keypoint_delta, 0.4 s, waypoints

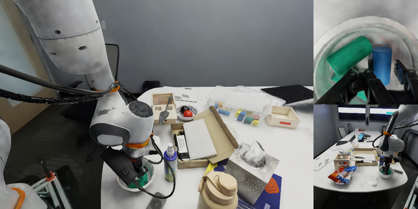R -131 567 384, -22 97 9, -75 -23 62, 39. Camera 602, -2 54 84, 100 5 0

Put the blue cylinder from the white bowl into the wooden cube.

R501503499511501497503502503
